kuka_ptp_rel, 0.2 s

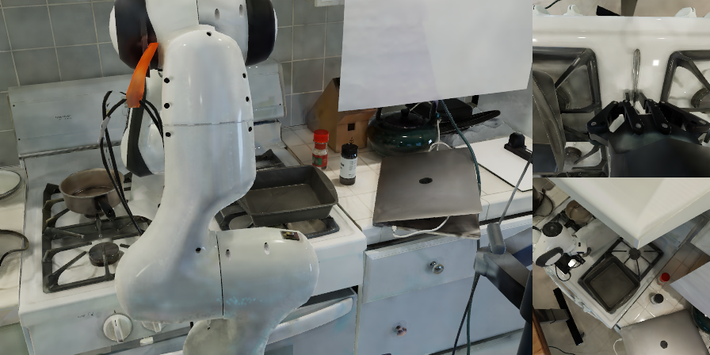R joints 9 20 3 -130 -3 150 -3, 525 114 6, 0 0 -100, -32 95 0, 25. Camera -571 -57 748, 88 -1 -48, -1 -100 0

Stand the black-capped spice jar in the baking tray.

PTP_REL {A1 -0.15, A2 -1.59, A3 0.18, A4 -0.22, A5 0.17, A6 -1.30, A7 -0.11}
GRIP(64.2)
